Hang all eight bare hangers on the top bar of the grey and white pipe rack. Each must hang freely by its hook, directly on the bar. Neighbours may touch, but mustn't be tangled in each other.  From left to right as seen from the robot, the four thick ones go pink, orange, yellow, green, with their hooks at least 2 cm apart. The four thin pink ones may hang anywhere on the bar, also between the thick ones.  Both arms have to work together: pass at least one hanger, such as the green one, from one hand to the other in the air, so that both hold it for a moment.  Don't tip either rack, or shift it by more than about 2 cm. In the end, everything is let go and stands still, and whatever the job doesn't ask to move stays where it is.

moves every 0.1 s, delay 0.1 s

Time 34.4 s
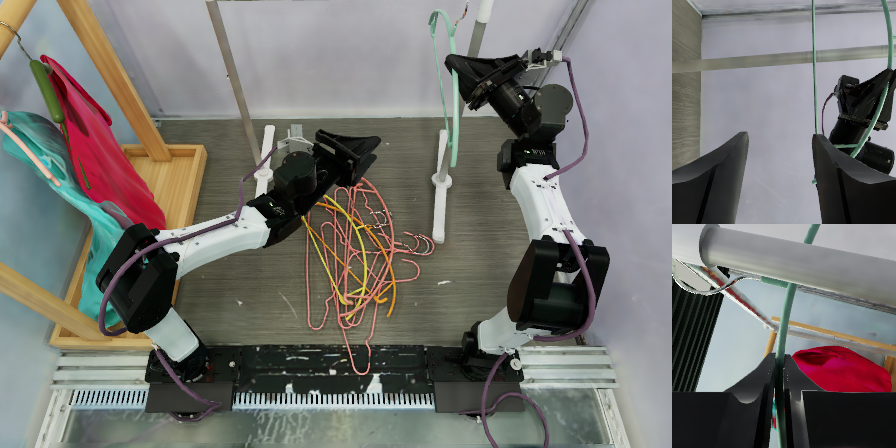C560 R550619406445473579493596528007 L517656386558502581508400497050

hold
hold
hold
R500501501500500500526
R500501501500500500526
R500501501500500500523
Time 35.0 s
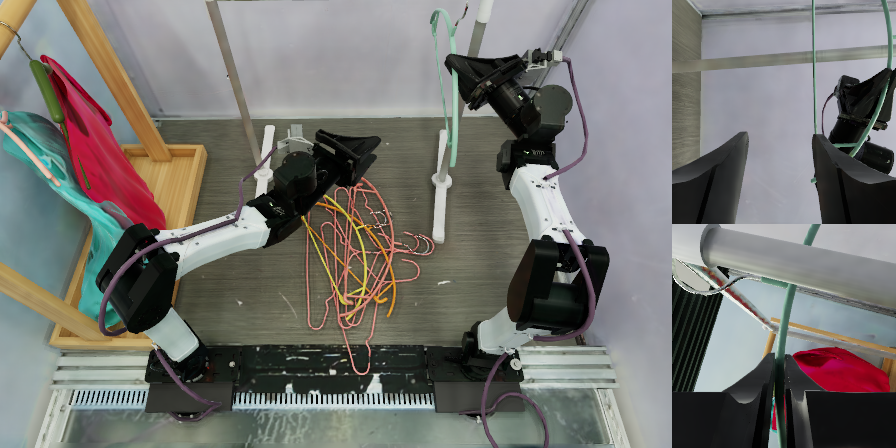C560 R550619406445472579494595529019 L517656386558502581508400497050

R500502501
R500503501
R500504501
R500504501
R505506498498500500518 L500503499500501503486
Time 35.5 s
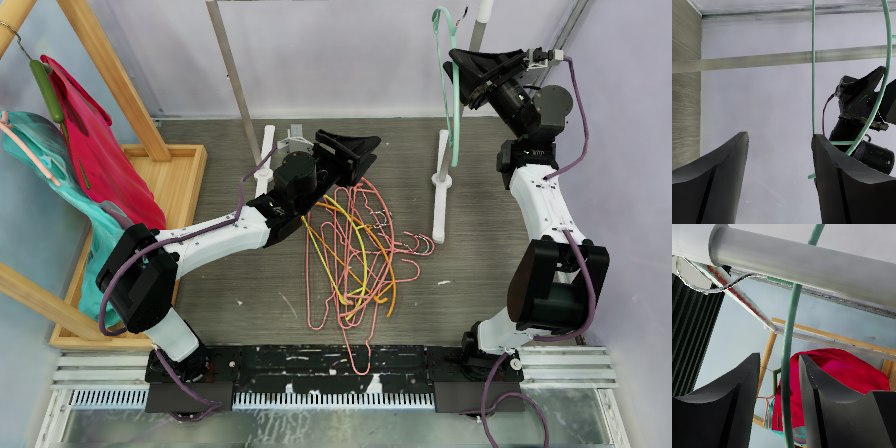C560 R550619406445471579494595530031 L517656386558502581508400497050

R510507494498500500518 L500505498500501505486
R521511485497500499513 L498510495500501510490
R529511476498499498500 L498515492500501515500
R526504475 L497514493500501515500
R524500469500499493500 L496517492500501518500
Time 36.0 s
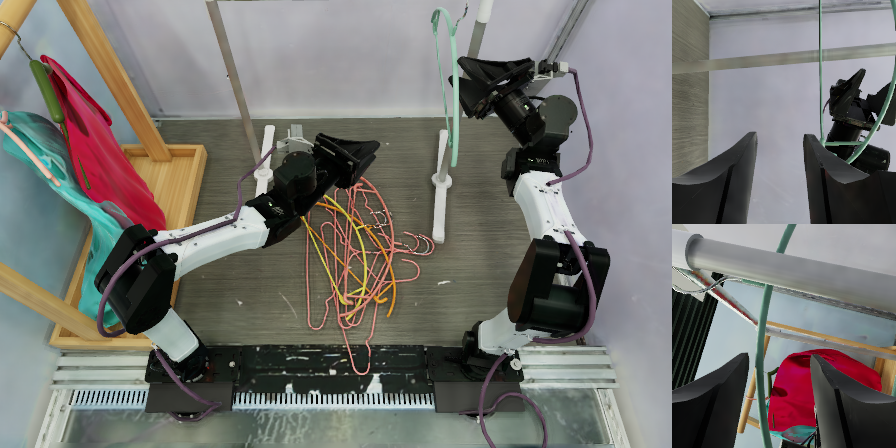C560 R557625405447475581495596527049 L517658386558505581513401497036

R521502466499499489500 L497521490500502520500
R521507467497499487500 L498522490500502521500
R524516469494502482500 L497523487500502524500
R523525473492503479500 L496525486500502527500
R520534474489503477500 L494525486501501530500
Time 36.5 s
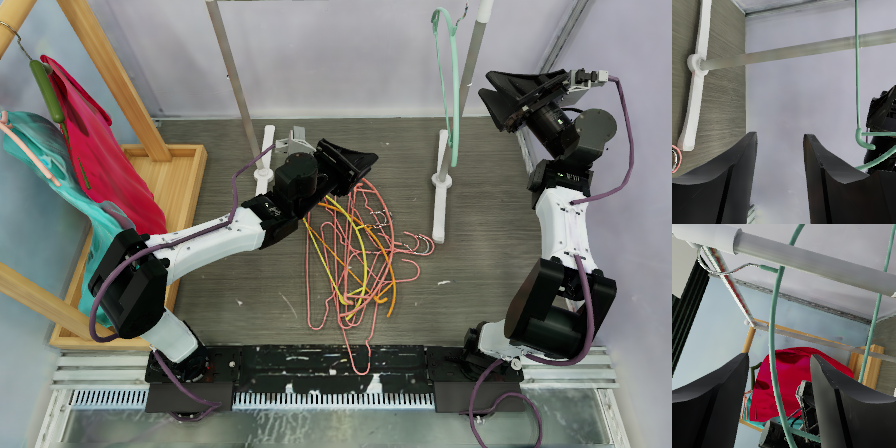C560 R567625396449480584510595528049 L516665382558517580532405498036

R519536474489503476500 L492523487502501531500
R516537474489503475500 L491520488503501531500
R513536473490503475500 L490519489503501531500
R511534472491504474500 L489519489503500532500
R509533471492504474500 L488519489503500532500
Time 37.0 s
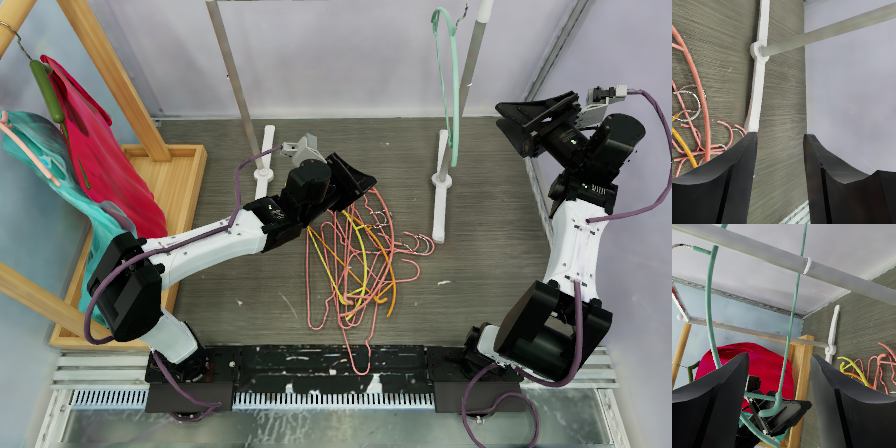C560 R576638389455504589539591516049 L514675377552536578560420496036

R510532472493504474500 L488521489502500533500
R512531474493505474500 L487526490502500533500
R515531475493506474500 L486530490501500534500
R515531475492507475500 L486535490501500535500
R515532474492507475500 L486539490500500536500
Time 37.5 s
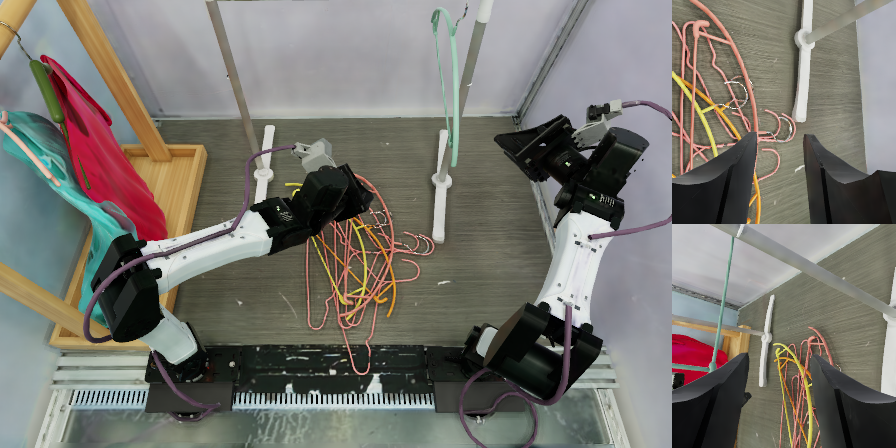C560 R580650382465523591566575506049 L512681371541548578581442492036

R515534474491508475500 L485537490500500536500
R516538473491508476500 L484535491501500535500
R517540474490508476500 L483534491501500535500
R515535476491507479500 L482536490502500535500
R512529480492506482500 L483536490502500535500
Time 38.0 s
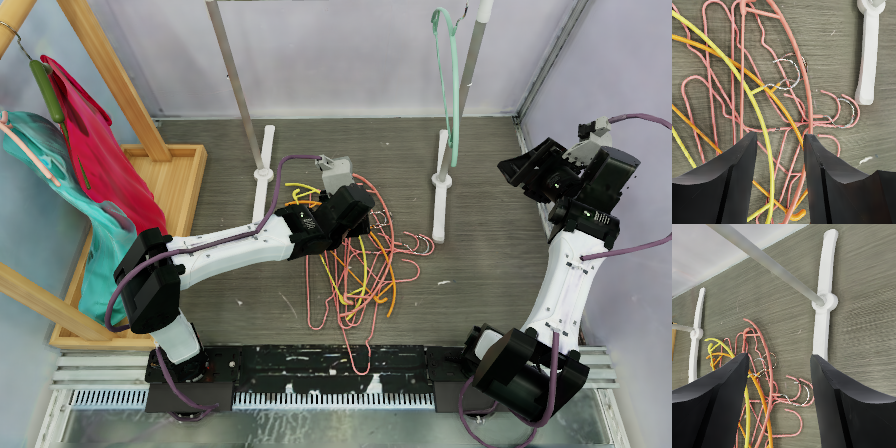C560 R585660376482535592585553496049 L510692367527559576595469490036

R508519485494504488500 L484527494502500528500
R504514488495502492500 L486523497502499524500
R501511490495501495500 L486519499502499519500
R499510490496500497500 L489517500503498517500
R497509491496500499500 L491515499502499515500
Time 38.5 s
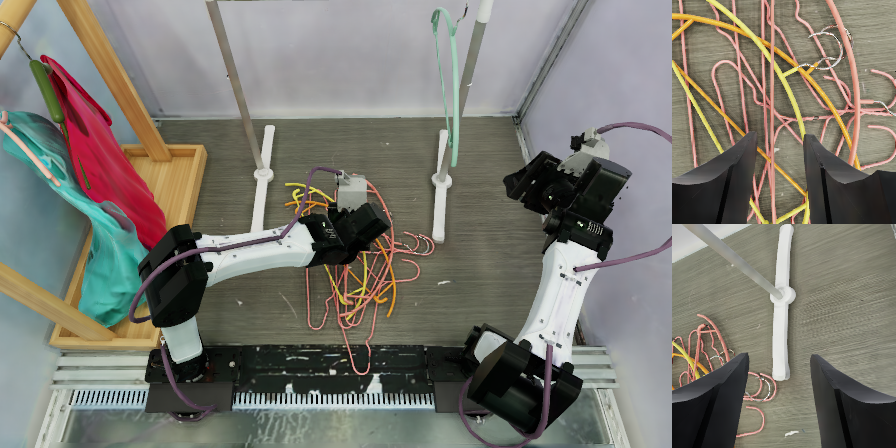C560 R590667372497542590593535487049 L507704363512564576599495489036

R496507491497499500500 L491514500502499513500
R495506492 L492513501502499511500
R494505492497499501500 L492512501502499510500
R494505492 L492514501502499510500
R494504493 L492513501502500510500
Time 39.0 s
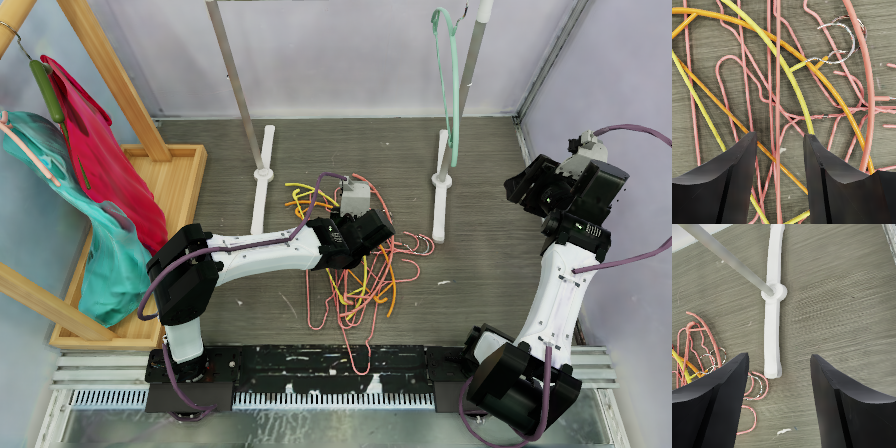C560 R591668371499544590594532485049 L507707363508565576599500489036

R494504493 L493514500502500510500
R493504493498499502500 L492515500502500509500
R493504493498498502500 L492516500502499509500
R493504493498498502500 L491516500501499509500
R493503494498498502500 L492513500501499509500
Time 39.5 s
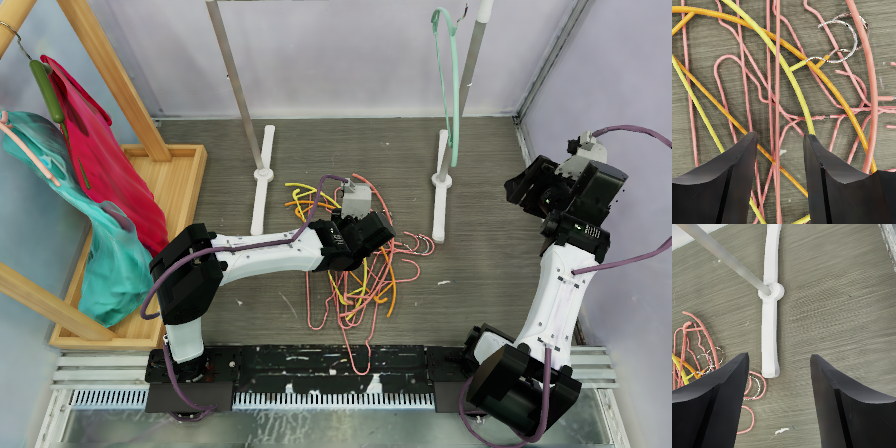C560 R591668371500544590594531485049 L507709363508564576599501489036

R493503494498498502500 L492511500501499509500
R493503494498499503500 L492510500502499509500
R493503494498499503500 L492510500502499508500
R493503494498498503500 L492509500502499508500
R493503494498498503500 L492509500501499508500
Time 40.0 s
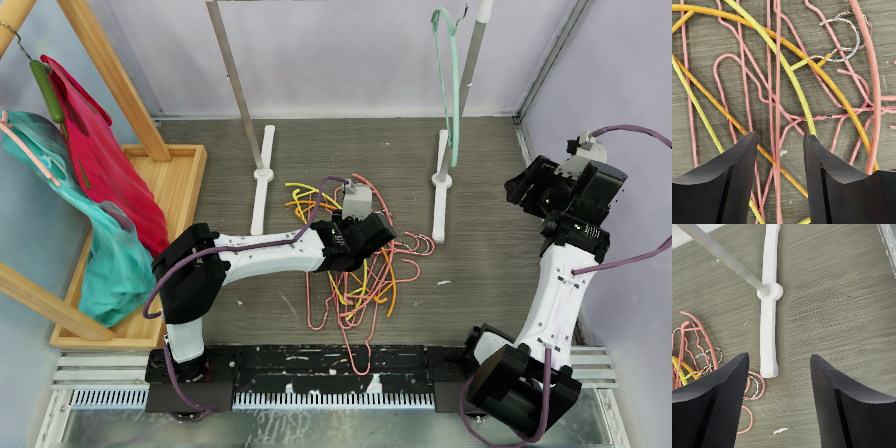C560 R591669371500544590594530485049 L507710363507564576599502489036

R493502494498498503500 L491509500501499509500
R493502494498498503500 L491509500501499509500
R493503494498498503500 L491509500501499509500
R492503494498498503500 L491509500501499509500
R492502494498498503500 L491509500501499509500
R493503494498498503500 L491508499501500508500
R493502494498498503500 L493504499501500506500
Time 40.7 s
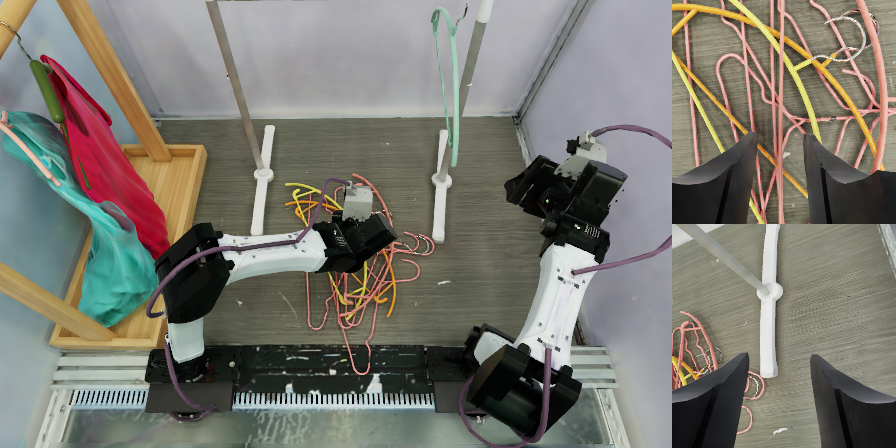C560 R591669371500544590594530485049 L506712363505564576599505489036

R493502494498498503500 L496499500501500503500
R493503494498498503500 L497499500
R493502494498498503500 L498499500
R493502494498498503500 L498499499
R493502494498498503500 L498499499
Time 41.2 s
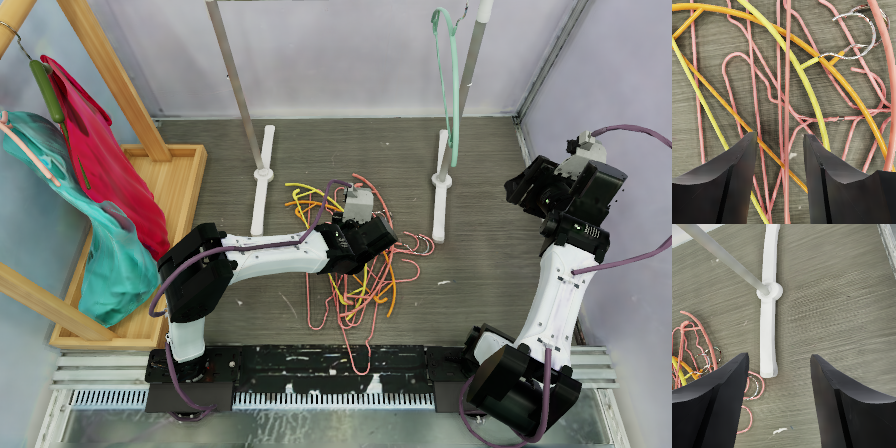C560 R591669371500544590594530485049 L505712363503564577599508490036

R493502494498498503500 L498499499
R493502494498499503500
R493502494499499503500
R494500496500499503500
R495500497
R495501498499499503500
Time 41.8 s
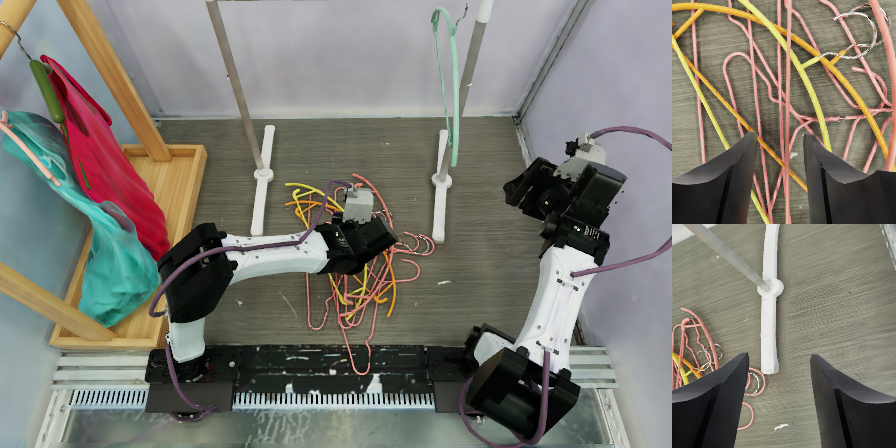C560 R590669370500545589594530485049 L505712363503564577599509490036

R495502498499499503500
R496502498499499503500
R496501499500499503500
R496501499500499503500
R496501499
R496501499 L501509501
R496501499 L501518501
R496501499 L501524501
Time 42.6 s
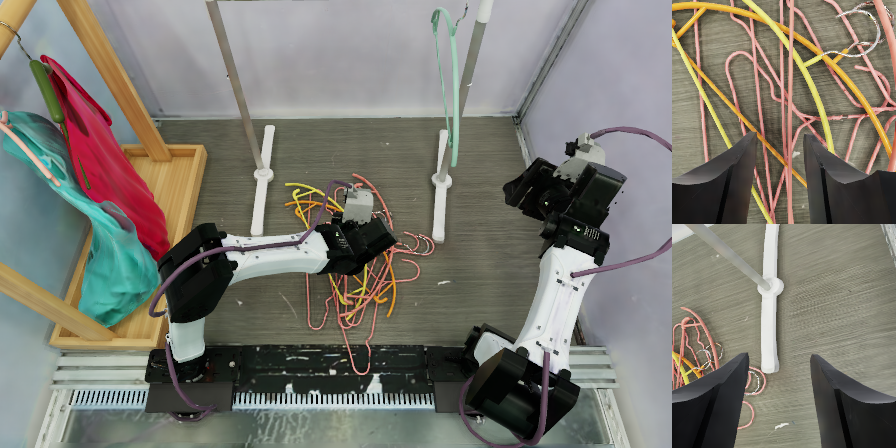C560 R590669369500546589594531485049 L505712362502564577599510489036

R497500499 L501527500
R498499499 L502525501
R498499499 L504519502
L504515502
L504514502
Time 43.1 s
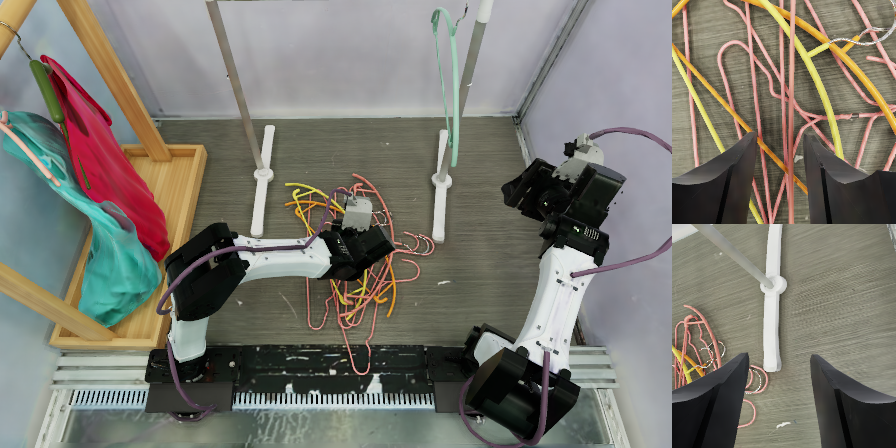C560 R589669369498546589594531486049 L504719362501564577599511489036

L502513501
L502513501
L501514501
L502513501
L501512501
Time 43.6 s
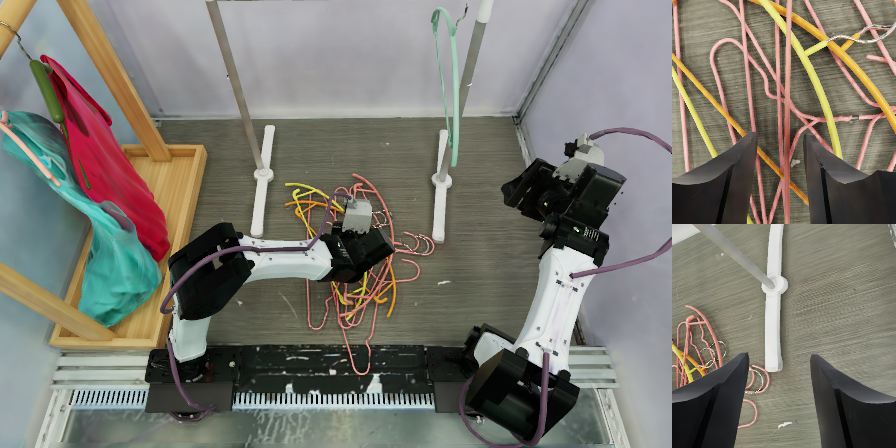C560 R589669369498545589594532486049 L505722362502564577599510489036

L501509501
L501507501
L501506501
L501506501
L500506501
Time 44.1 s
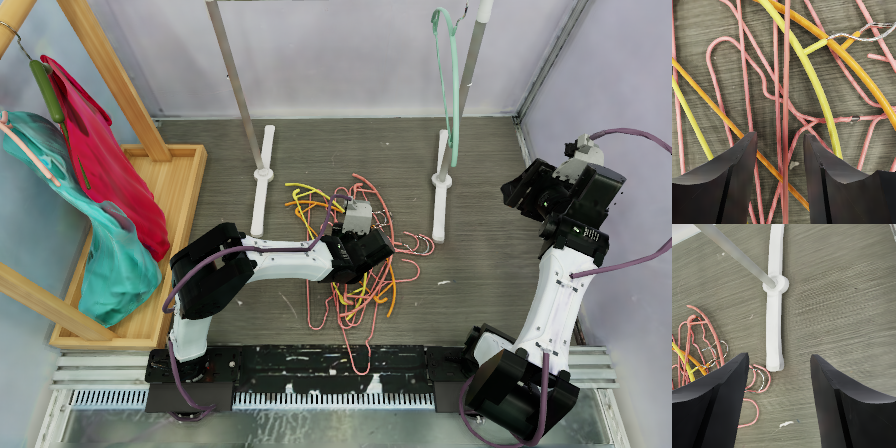C560 R589669369498546589593533485049 L505723362502564577599510489036

L500506500
L500505500
L500505500
L500505500
L500504500
L500505500
L500505500
L500505500
L499505500
L500504500
L499504500
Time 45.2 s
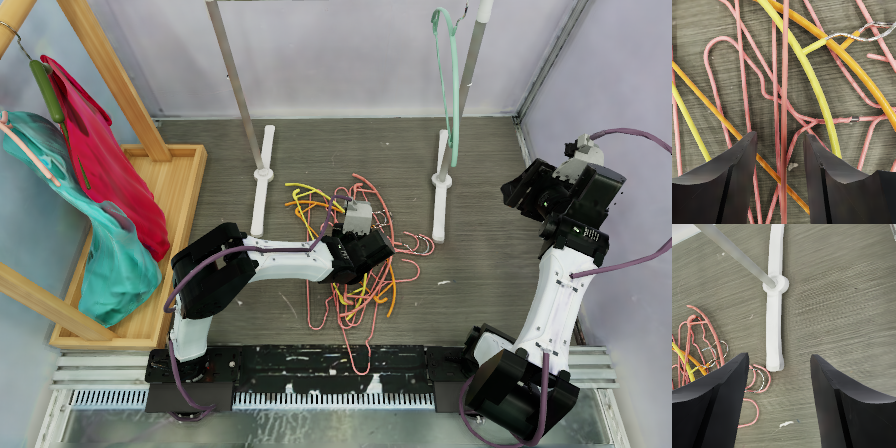C560 R589669369498546589593533485049 L505724362502564577599509489036

L500503500
L500502500
L500502500
L500503500
L500503500
L500502500
L500503500
L500502500
L500502500499500500464
L500502500499500500464
L500503500499500500476
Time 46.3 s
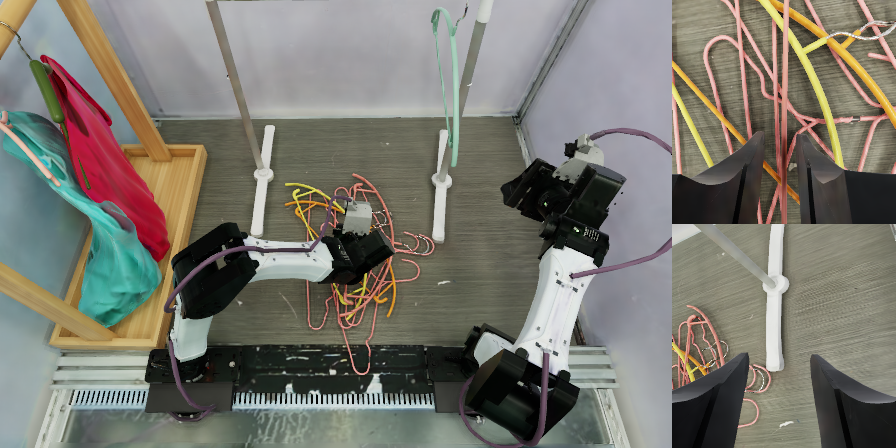C560 R589669369498546589593533485049 L505724362502564577599509489014

L500503500
L500502500
L500502500
L500494500
L500486500500500500498
L499472500
L499457500500500499498
L496439503500500493498
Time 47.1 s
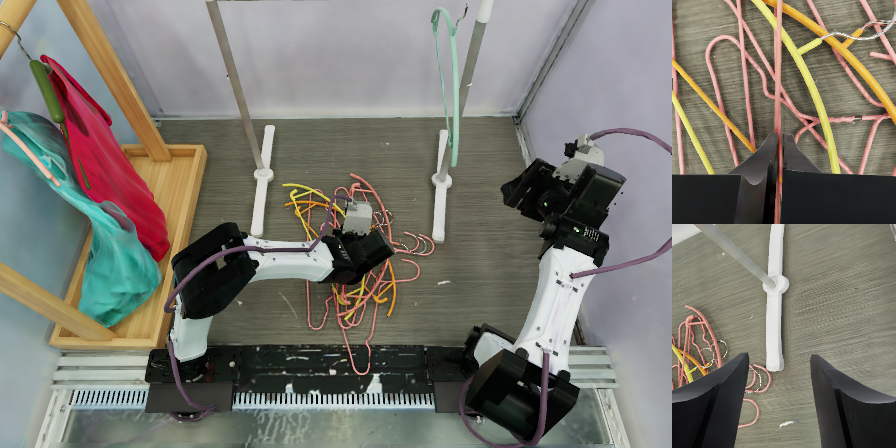C560 R589669369498546589593533485049 L505724362501564577599511489004

L493424507501499486497
L491422511501499478497
L490428513501499473497
L490445513500500474497
L491462509499501477497
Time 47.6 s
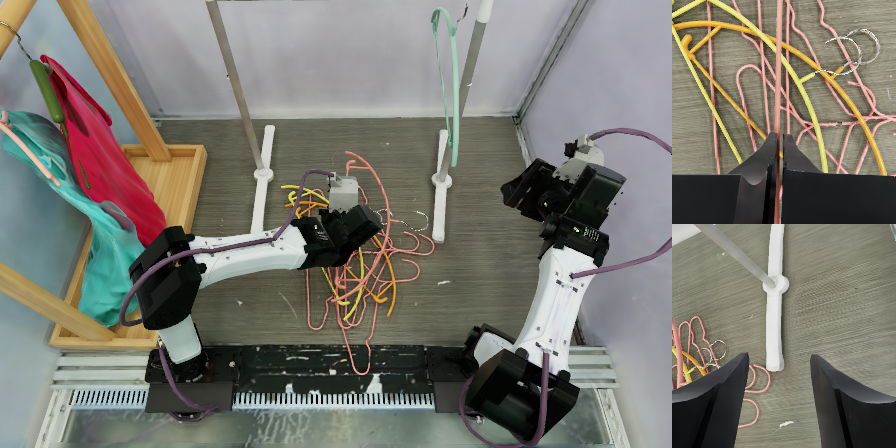C560 R589669369498546589593533485049 L502704364508562578600499491004

L499478503498503483497
L506486501498504488497
L510488500499504490497
L509488500500503491497
L508487501501502492497
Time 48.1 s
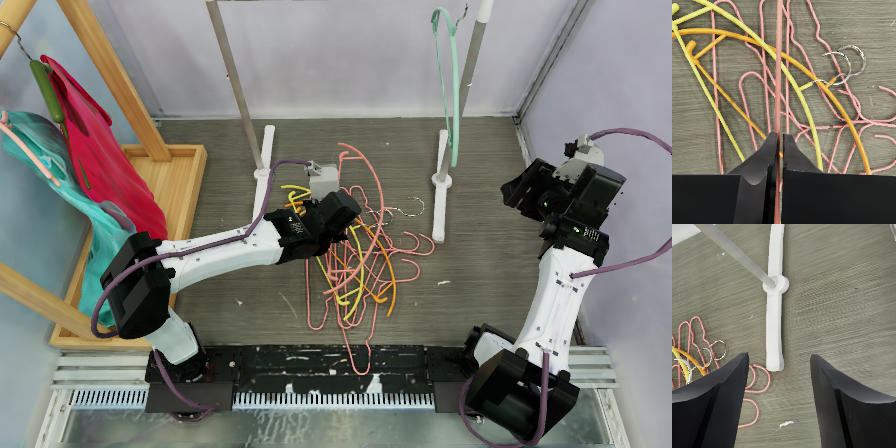C560 R589669369498546589593533485049 L498697366515562577599486492004

L507487501501502492497
L506486502501502492497
L506487502501502492497
L506487502501502493497
L506486502501502493497
L506486502501501493497
L506486502501501492497
L506486502501501492497
L506486502501501492497
L506486502501501492497
L506486502501501492497
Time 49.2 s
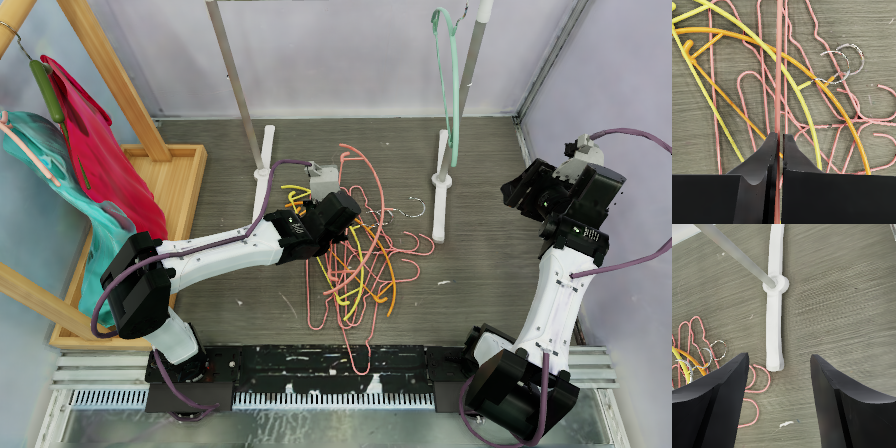C560 R589669369498546589593533485049 L498698366516562577599485491004

L505486502501501493497
L504489502501501494497
L503493501500500497497
L502498500
hold
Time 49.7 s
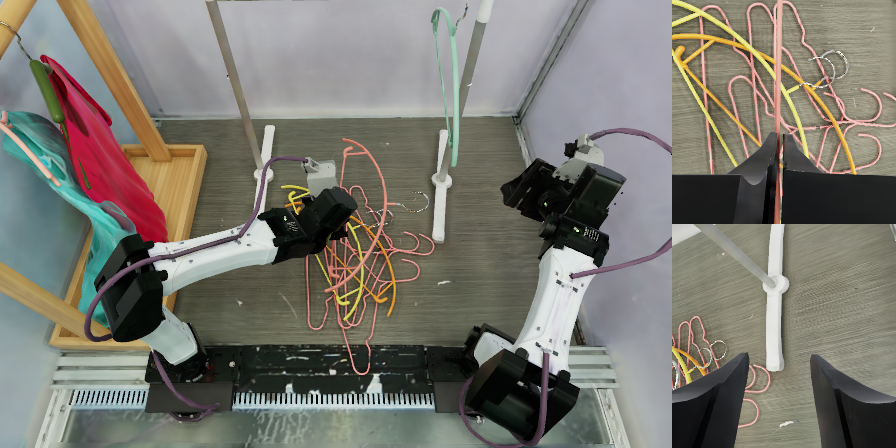C560 R589669369498546589593533485049 L499694366520560578597480490004

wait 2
L498494502
L495488504
L489476508500500494497
L484464512501500489497
L482455514502500481497
L483455512502501477497
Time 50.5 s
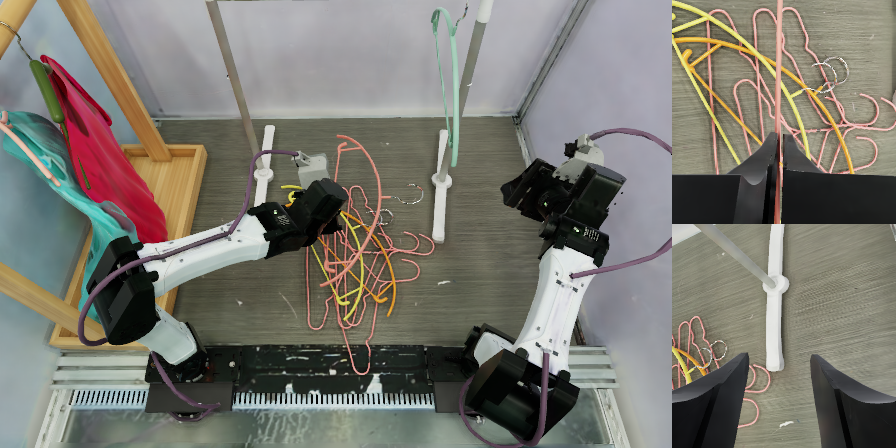C560 R589669369498546589593533485049 L495690369522559577596474493004

L487464510501502474497
L491473507500503473497
L494476507499504472497
L496474508500504470497
L497468508501504469497
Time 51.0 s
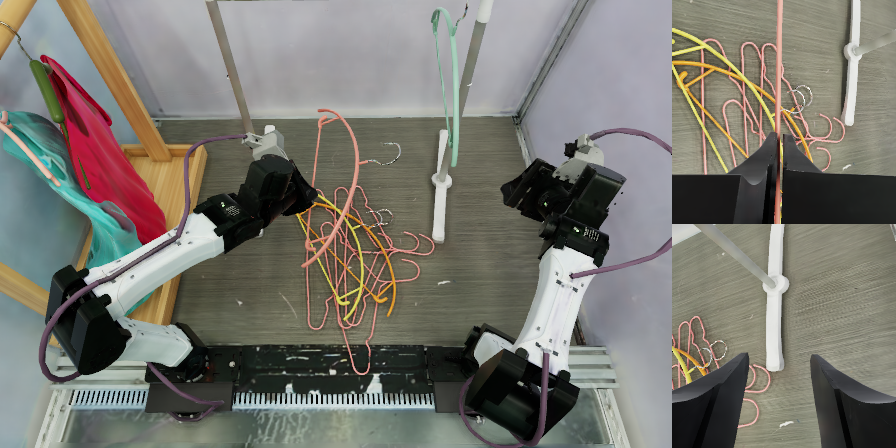C560 R589669369498546589593533485049 L485676374536550579585448495004

L497465508502504468497
L496463508502504467497
L495463508502504467497
L494463509502505467497
L494461509502505467497
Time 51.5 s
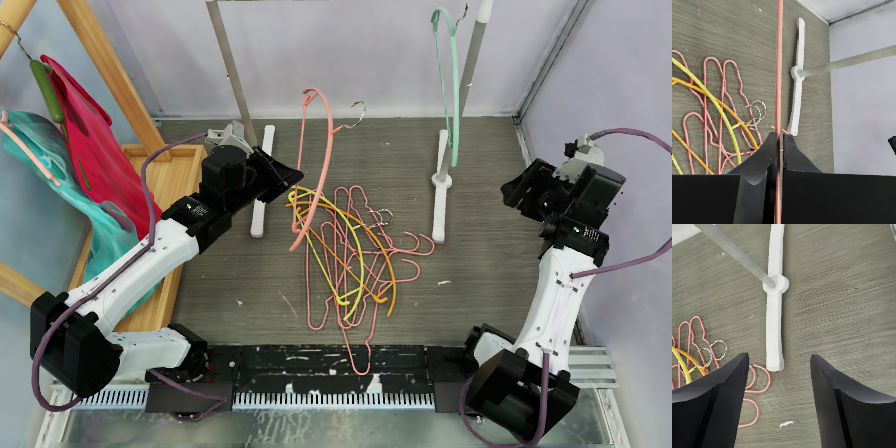C560 R589669369498546589593533485049 L479668378547536581565424497004

L494459511503505467497
L493457512503505467497
L487454513504505467497
L481453515504505467497
L468453517504505469497
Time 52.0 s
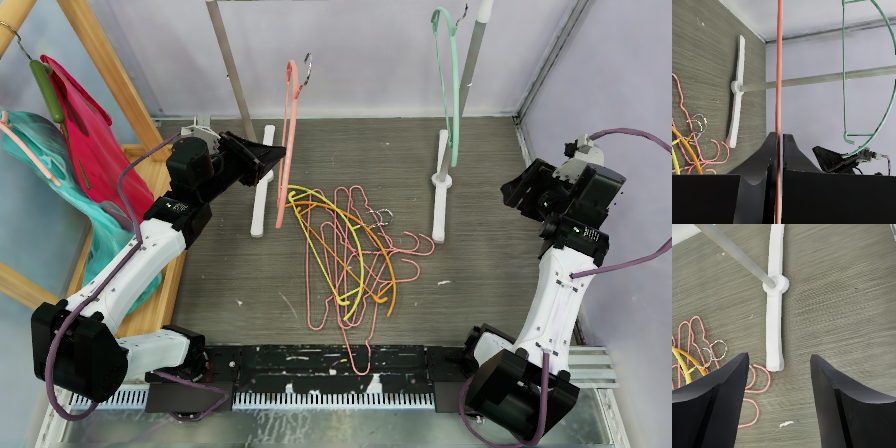C560 R589669369498546589593533485049 L471654385555514582530405497004

L460455519503506471497
L465462521502507478497
L476464522502508483497
L493465520504509489497
L501465517505508493497
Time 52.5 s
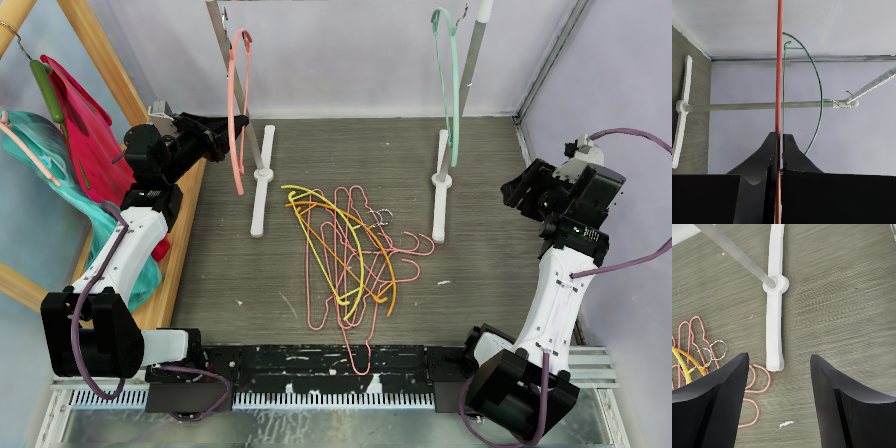C560 R589669369498546589593533485049 L453643395554499584501400498004

L504473512505506496497
L503480510504505498497
L502487508503503499497
L501490508503502499497
L501492506503502500497
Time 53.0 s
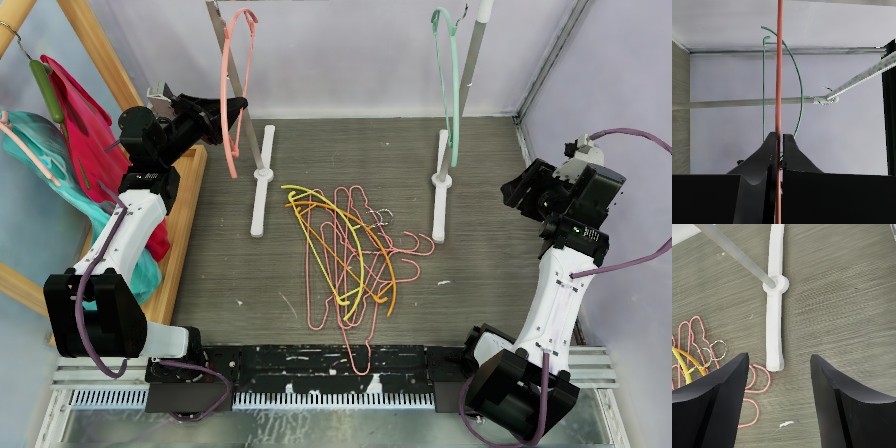C560 R589669369498546589593533485049 L454637399558494581496400496004

L501492505503502500497
L501491505503502500497
L501491504503502500497
L501492504503501500497
L501493505503501500497
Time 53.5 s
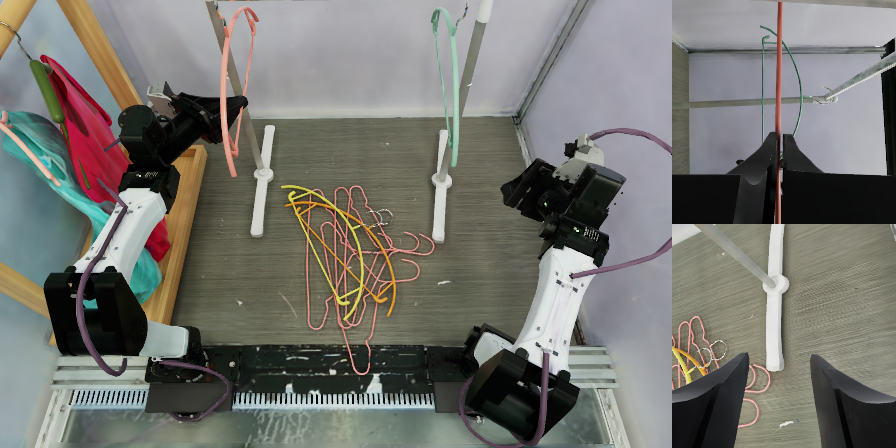C560 R589669369498546589593533485049 L454636399559494581496400496004

L501494505503501500497
L501494505503501500497
L501494505503501500497
L501494505
L501494505
L501494504
L501494501
L501494499
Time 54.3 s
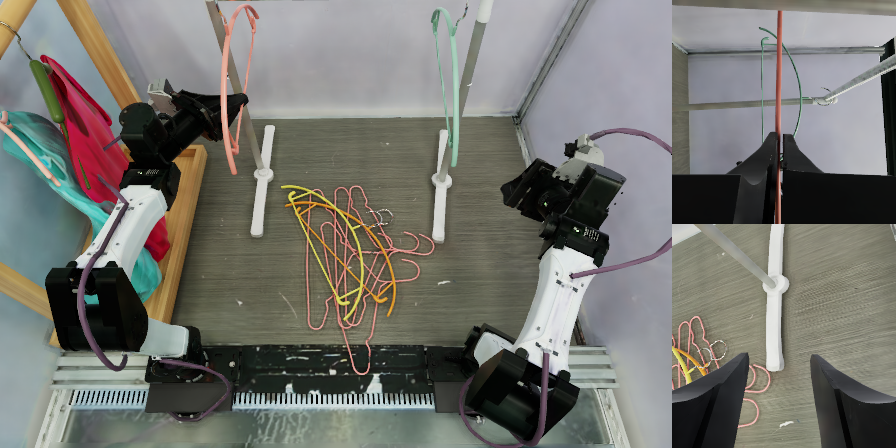C560 R589669369498546589593533485049 L454636400559493580496400495004

L500496499
L500498499
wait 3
L500500506
L500500512
L500501517
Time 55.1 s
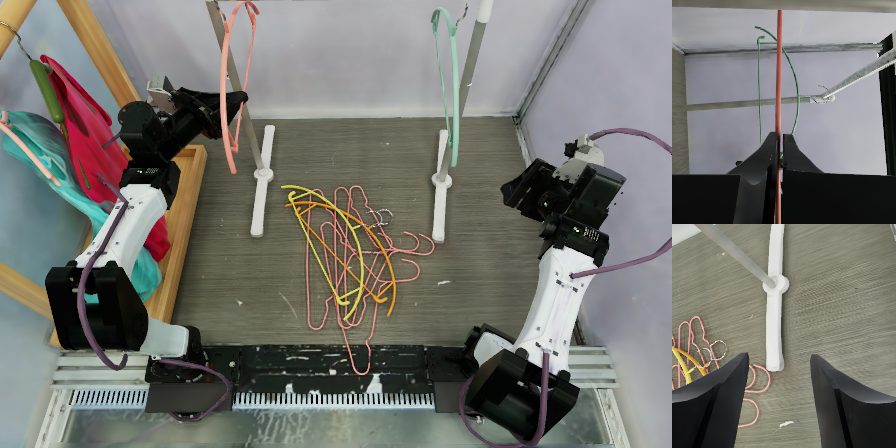C560 R589669369498546589593533485049 L455634401560492580496400493004

L499503519
L500506518
L500506518
L500509515
L500512514
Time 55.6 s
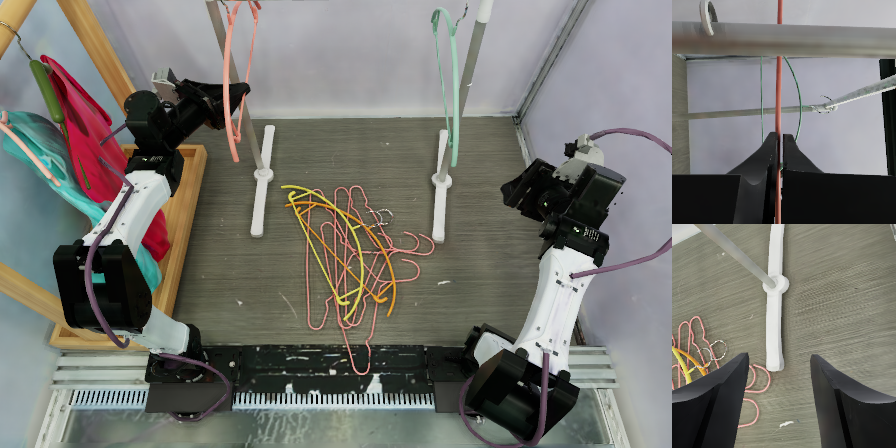C560 R589669369498546589593533485049 L454636408560492580496400494004

L500514511
L501515509
L501516506
L501517504
L501519502
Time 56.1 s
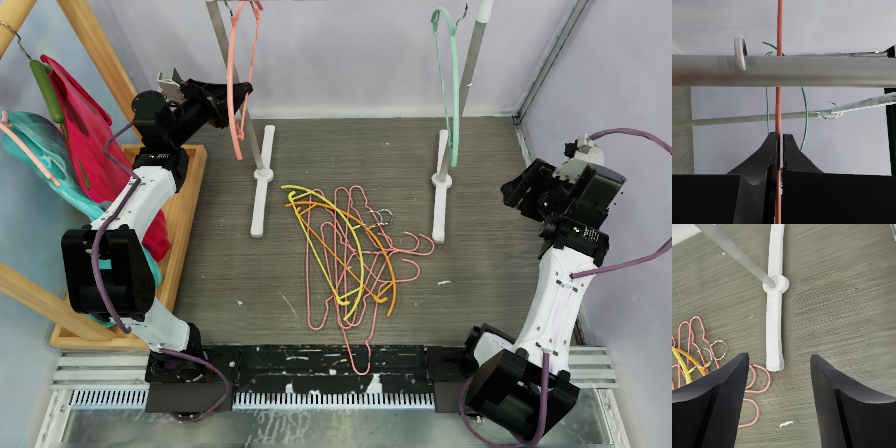C560 R589669369498546589593533485049 L454640412560491580496400492004

L501519501
L501522501496500501497
L501523501496500501497
L501525501496500501497
L501526501496500501497
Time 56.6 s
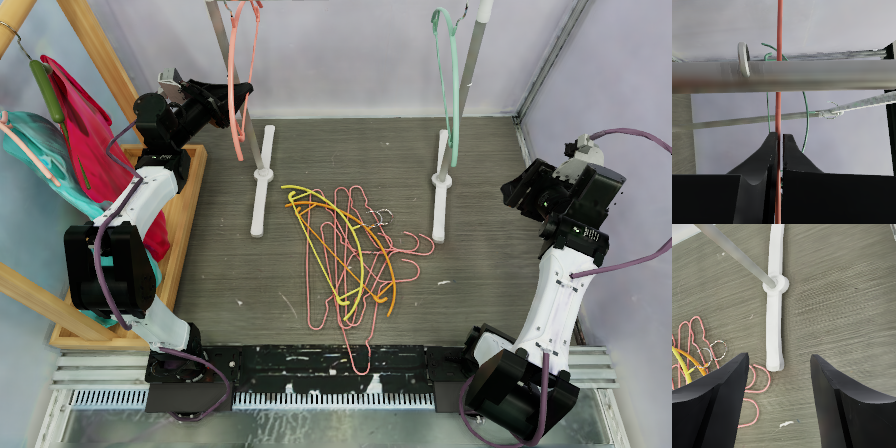C560 R589669369498546589593533485049 L454641413560489580496401490004

L501527501496500501497
L501524500496500501497
L501520499497500501497
L501518499497500501497
L501517499497500501497
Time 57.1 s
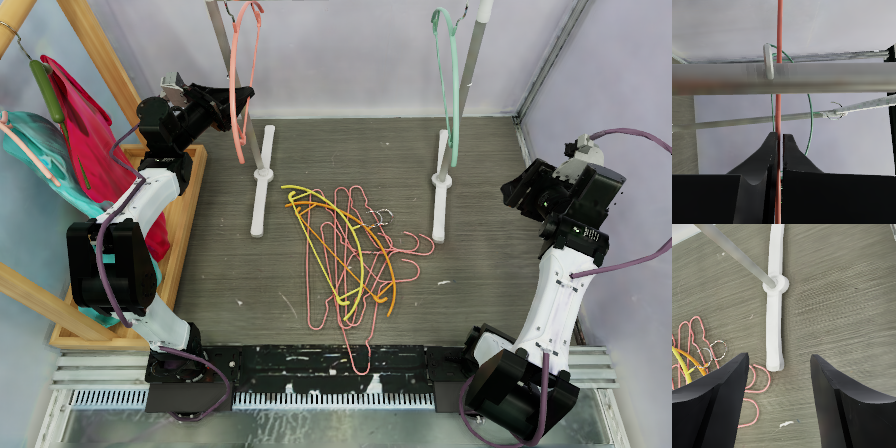C560 R589669369498546589593533485049 L454643413560490580496401490004

L501518499496500501497
L501518499496500501497
L501518499496500501497
L501518499496500501497
L501518499496500501497
L501518499496500501497
L501517499496500501497
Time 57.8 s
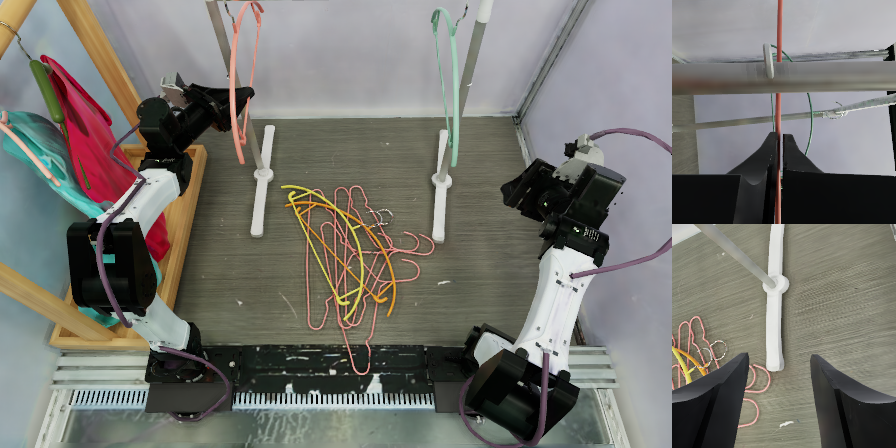C560 R589669369498546589593533485049 L454644413560490580496401491004

L501511500
L501505500
L501503500
L501503500
L501504500
L501504500
L501503500
L501504500
L501504500
L501504500
L501504500
L501503500
L501503500
L500503501
L500503500499500501529
L500503501499500501529
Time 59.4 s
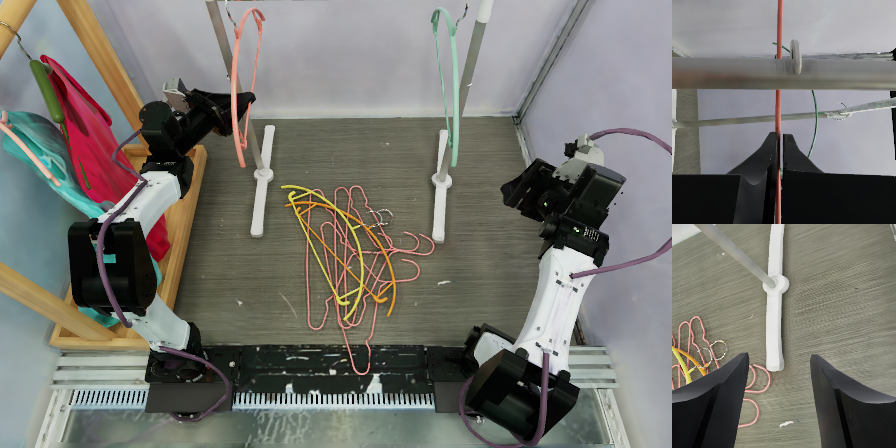C560 R589669369498546589593533485049 L454647413560492580496400493005

L500503500499500501525
L501503500
L500503500
L501503500
L500503501
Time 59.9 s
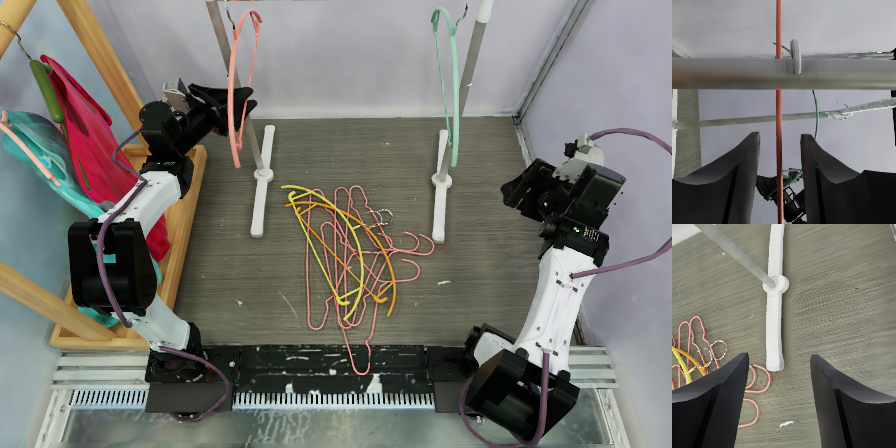C560 R589669369498546589593533485049 L454647413560492580496400493032

L496503500499498501500
L491503500499496502500
L487504500499491504500
L483502499499487506500
L479501497499480509500
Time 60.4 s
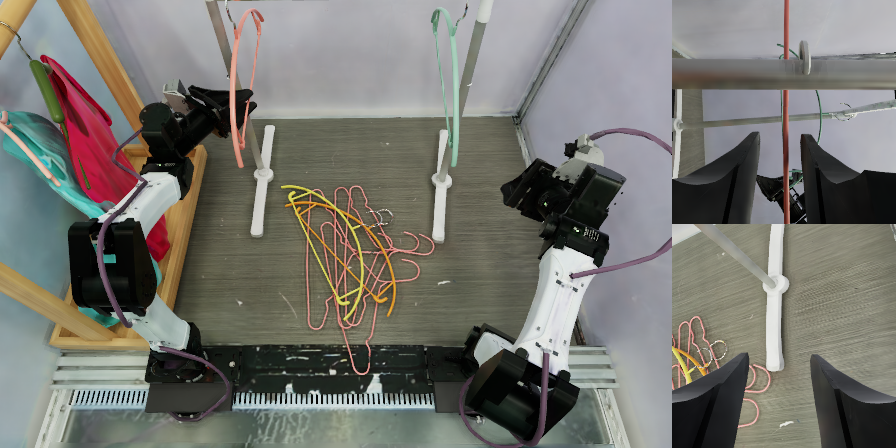C560 R589669369498546589593533485049 L454649413558494581498400493032

L476497494499475511500
L475502490499473514500
L476510488498472516500
L482526483496476518500
L486537479495479519500
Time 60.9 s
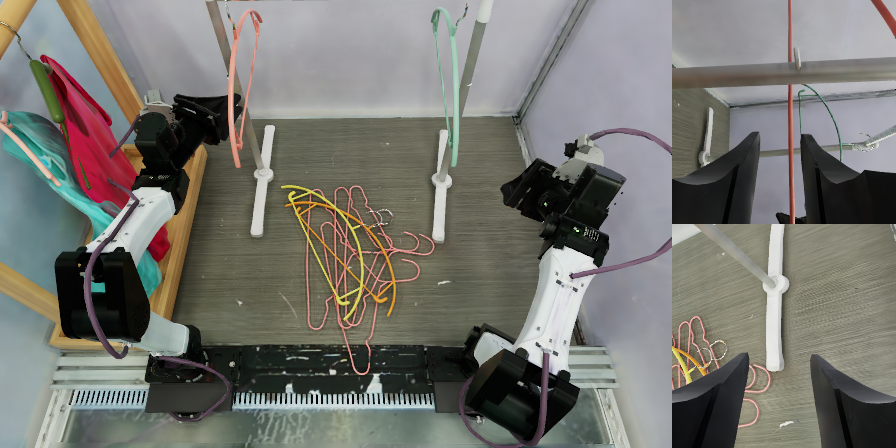C560 R589669369498546589593533485049 L447649410536499593513401494032

L487537480495483517500
L490536478495486517500
L494533476496489516500
L498534471496492516500
L499526477497494513500
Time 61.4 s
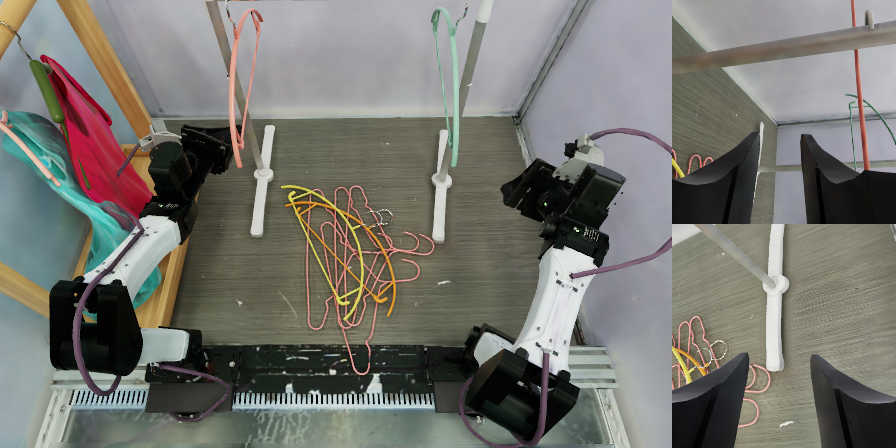C560 R589669369498546589593533485049 L445662402522509597531405502032

L501524477497495513500
L504524476497495513500
L508531470496496515500
L505525475496496512500
L506522476496495513500
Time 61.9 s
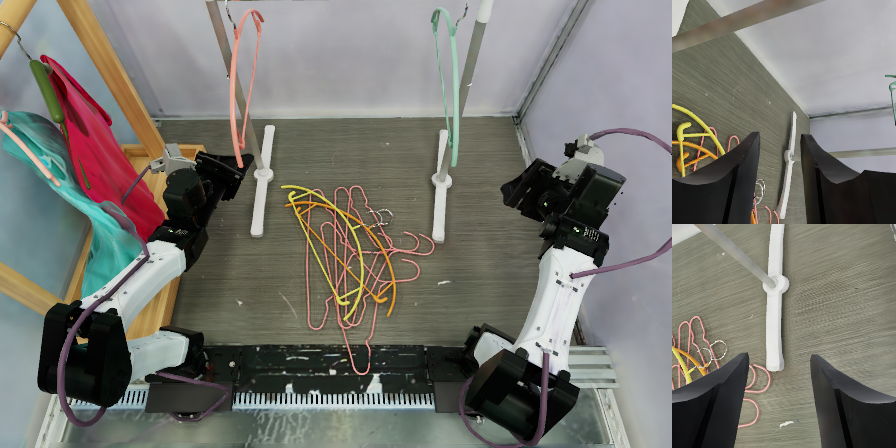C560 R589669369498546589593533485049 L450674390518516597546411506032

L508521475495495514500
L514526468494496516500
L508523474495496513500
L507524476494494514500
L509524477493493515500
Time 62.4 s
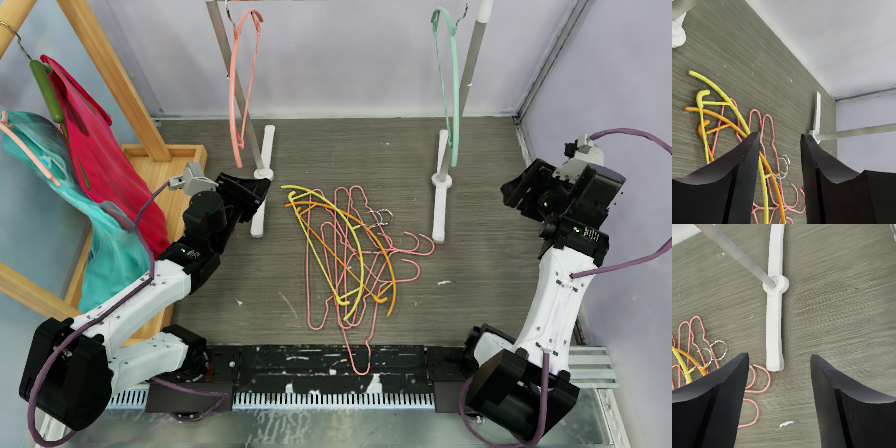C560 R589669369498546589593533485049 L458681380518521596558419508032

L515525473492494517500
L512521477493495515500
L509520482494493516500
L512518485493493517500
L520519484492494519500
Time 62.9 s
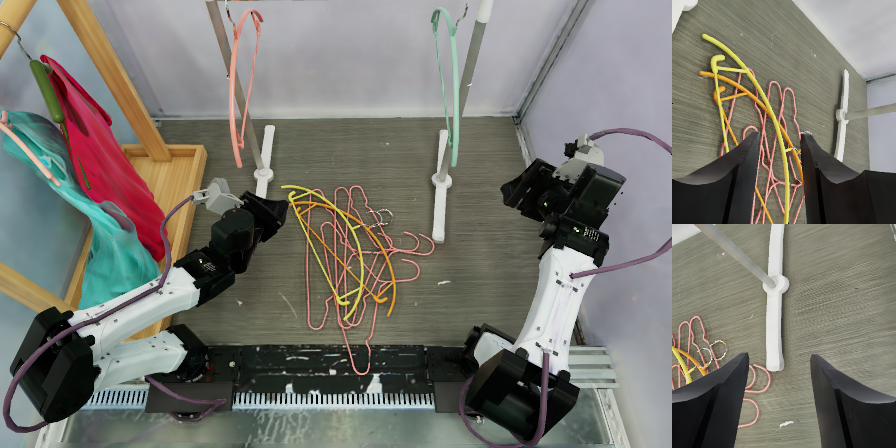C560 R589669369498546589593533485049 L467689371514530594570429512032

L517509488495495514500
L516506493496493513500
L517507496495493514500
L527509495493494516500
L535510494492496517500
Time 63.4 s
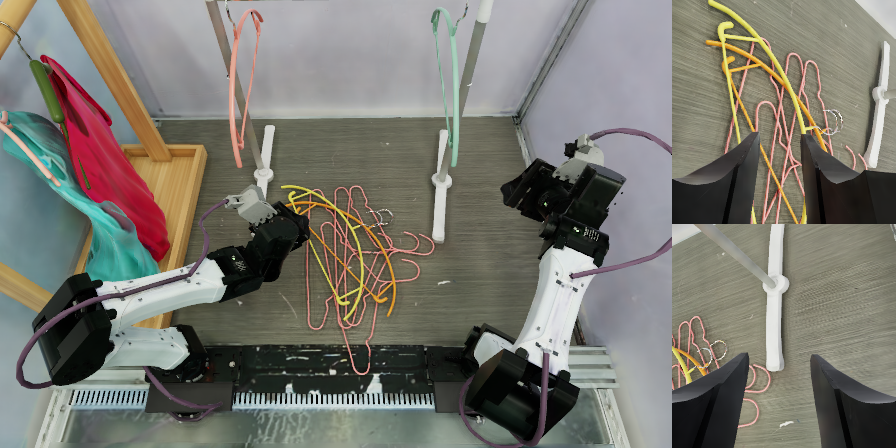C560 R589669369498546589593533485049 L479695366510540591582445516032

L532511496492496517500
L529513498492496518500
L514509498495495515500
L515509498495496515500
L517509499495496516500
